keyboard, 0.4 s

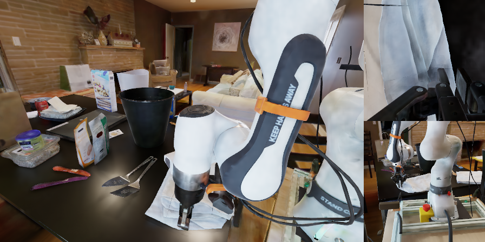R 29 455 299, -1 100 0, -22 0 -98, 17. Camera 480, 2 41 91, 100 -4 0

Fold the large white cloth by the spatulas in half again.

> r4 w1 x17
